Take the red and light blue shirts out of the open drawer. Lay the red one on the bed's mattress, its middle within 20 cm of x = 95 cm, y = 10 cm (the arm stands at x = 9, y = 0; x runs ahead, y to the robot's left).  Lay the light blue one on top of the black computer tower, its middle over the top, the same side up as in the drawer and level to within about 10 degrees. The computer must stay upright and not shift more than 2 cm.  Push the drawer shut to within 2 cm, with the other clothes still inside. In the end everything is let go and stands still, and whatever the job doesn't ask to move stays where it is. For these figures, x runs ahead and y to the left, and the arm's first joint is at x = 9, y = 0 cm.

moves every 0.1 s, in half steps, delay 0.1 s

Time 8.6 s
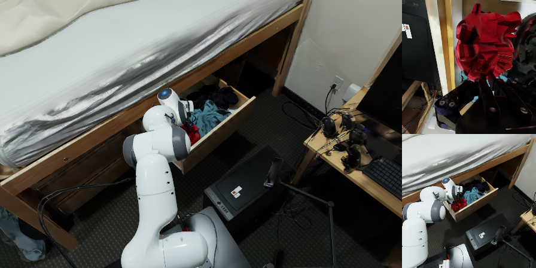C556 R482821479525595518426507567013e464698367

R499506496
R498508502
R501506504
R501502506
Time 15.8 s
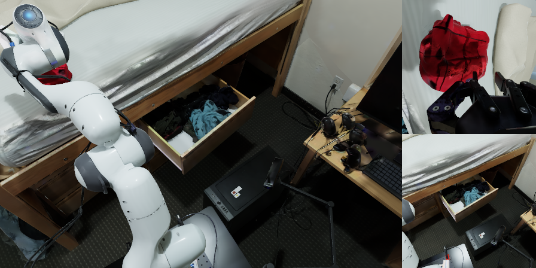C556 R345678468457572554455431557040e441672342

hold
R514488486500504500506
R525474471498508498506
R547450444494514497515
R567434419491520495511
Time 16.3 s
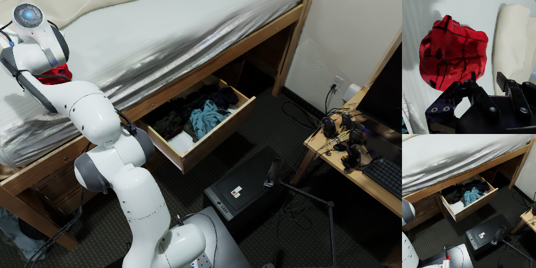C556 R346677467457572554456431557047e442671341

R602442404487528494515
R629460398485532492507
R661508411483536491506
R686550423481536491500
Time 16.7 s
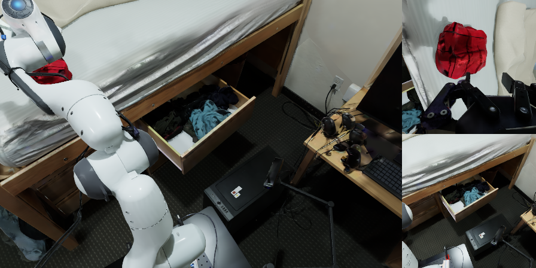C556 R355666457463575554461434564064e447662332

R700584434481536491500
R702600434481536493500
R698604433482534497500
R691600432484534500500
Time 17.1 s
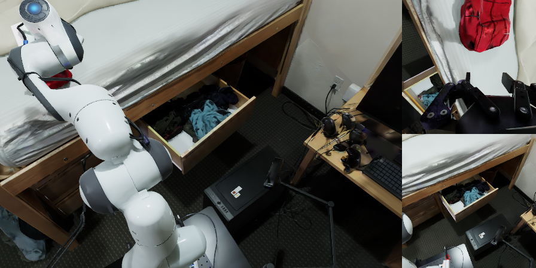C556 R381674451477582553468443575064e457653319

R684604437486534502500
R679608442488534502500
R669616455491534505500
R661624464493536505500
